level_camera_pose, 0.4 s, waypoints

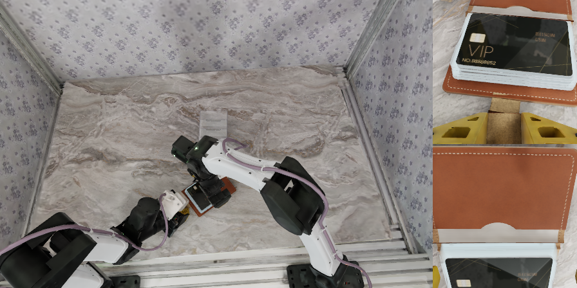R -37 869 307, 1 100 -2, 59 -2 -81, 92. L -121 899 254, 58 61 54, 68 -1 -73, 20. Camera 913, -2 88 47, 100 2 0
R491717327501600498559498419092 L470725313558561554568499427020

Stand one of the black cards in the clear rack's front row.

R490722328500600500558500418093 L470725313558561554568499427017
